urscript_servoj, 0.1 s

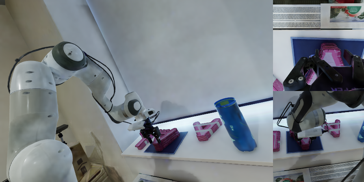R joints 13 21 6 -131 -5 152 15, 504 178 63, 0 0 -100, -12 99 0, 66. Camera 39 -464 421, 63 78 -2, 69 -57 -45
servoj([0.2324, 0.3583, 0.1015, -2.2861, -0.0825, 2.6549, 0.2593])
rq_move(62)

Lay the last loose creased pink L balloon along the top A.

servoj([0.2314, 0.3423, 0.1038, -2.2871, -0.0779, 2.6393, 0.2570])
rq_move(64)
